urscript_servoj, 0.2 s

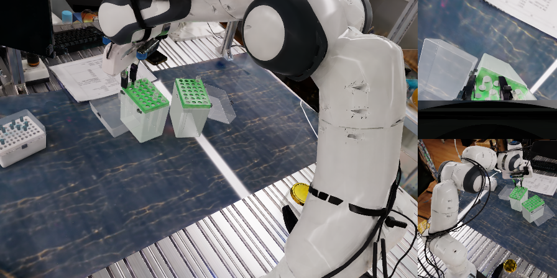R joints 2 30 3 -98 -3 127 20, 669 54 151, -1 0 -100, 52 -86 0, 30. Camera -51 442 774, 49 -53 -69, -55 -80 23
servoj([0.0366, 0.5221, 0.0543, -1.7049, -0.0457, 2.2226, 0.3498])
rq_move(161)

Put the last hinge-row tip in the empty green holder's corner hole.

servoj([0.0368, 0.5223, 0.0543, -1.7049, -0.0458, 2.2239, 0.3498])
rq_move(178)
